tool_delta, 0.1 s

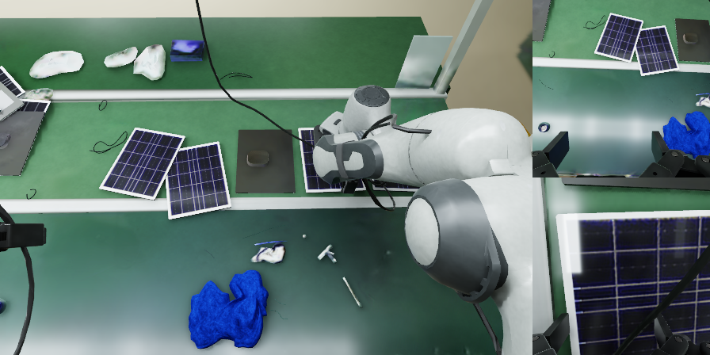R 214 860 599, 0 99 14, 0 -14 99, 88. L -350 470 226, 2 89 45, 100 -4 4, 88. Camera 877, 0 82 57, 100 0 0

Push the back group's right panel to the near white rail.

R501501500500500500500
